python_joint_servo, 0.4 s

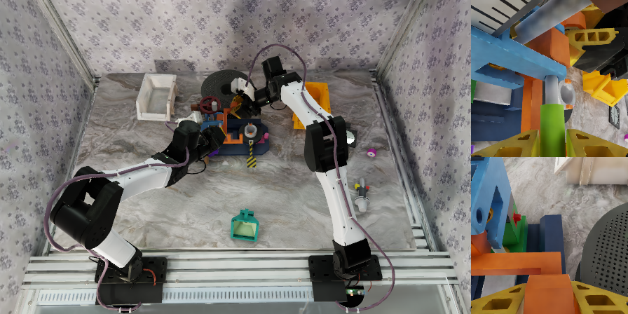R joints 19 147 133 -48 -55 -57, 502 6 110, 0 86 -52, 100 -1 -2, 20. L joints -34 91 46 18 3 -56, 379 54 137, 72 -51 -47, 1 -67 74, 13. Camera -161 -6 947, 49 1 -87, -1 -100 -1
right.servo_j([0.324, 2.567, 2.329, -0.844, -0.952, -0.989])
right.gripper.move(0.020)
left.servo_j([-0.593, 1.596, 0.795, 0.320, 0.046, -0.975])
left.gripper.move(0.013)

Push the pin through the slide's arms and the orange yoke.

right.servo_j([0.325, 2.565, 2.319, -0.827, -0.955, -0.985])
right.gripper.move(0.006)
left.servo_j([-0.574, 1.635, 0.832, 0.323, 0.062, -0.966])
left.gripper.move(0.011)
